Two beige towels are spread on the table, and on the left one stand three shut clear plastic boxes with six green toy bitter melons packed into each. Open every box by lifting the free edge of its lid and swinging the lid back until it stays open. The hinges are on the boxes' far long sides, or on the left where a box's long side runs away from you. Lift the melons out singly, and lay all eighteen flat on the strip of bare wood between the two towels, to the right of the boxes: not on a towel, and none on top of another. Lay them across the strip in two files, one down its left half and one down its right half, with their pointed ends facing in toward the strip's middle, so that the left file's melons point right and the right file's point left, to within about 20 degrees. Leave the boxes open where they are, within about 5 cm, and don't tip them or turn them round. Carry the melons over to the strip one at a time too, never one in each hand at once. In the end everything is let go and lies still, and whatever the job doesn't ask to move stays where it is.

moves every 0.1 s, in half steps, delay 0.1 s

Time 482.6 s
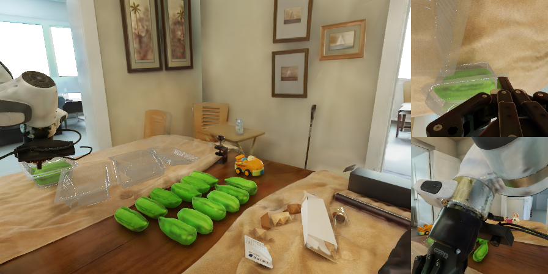C515 R360579451460582541422494437000e400454341

R471466536516482499499
R482472532513490502499
R491478526509496502499
R493482524505498505499
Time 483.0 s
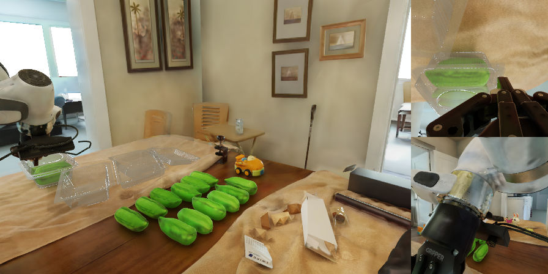C515 R357576453459581542428500431000e401454342

R494484522503500505499
R494484522503500505499
R494486520
R494490513
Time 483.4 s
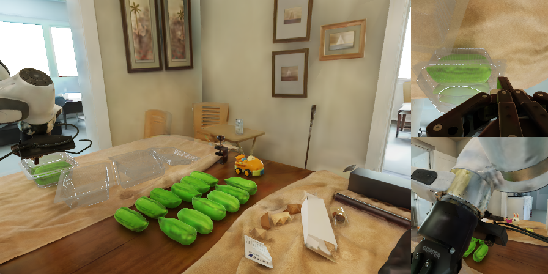C515 R357575455458580544428500430000e402454342

R497496507
hold
hold
hold
